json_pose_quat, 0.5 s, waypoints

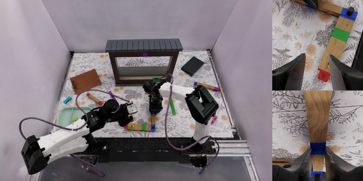R 211 -66 24, 0 6 -100, -6 -100 -6, 20. L 146 69 125, 31 -77 -55, -94 -33 -7, 39. Camera -179 23 949, 51 2 -86, 0 -100 -2
{"right": {"position": [0.211, -0.066, 0.024], "rotation": [0.031, -0.999, 0.031, 0.001], "gripper": 0.020}, "left": {"position": [0.146, 0.069, 0.125], "rotation": [0.247, 0.708, -0.525, 0.402], "gripper": 0.039}}

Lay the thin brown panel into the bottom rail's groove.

{"right": {"position": [0.214, -0.096, 0.025], "rotation": [0.025, -1.000, 0.006, -0.002], "gripper": 0.000}, "left": {"position": [0.209, 0.225, 0.112], "rotation": [0.121, 0.817, -0.292, 0.482]}}
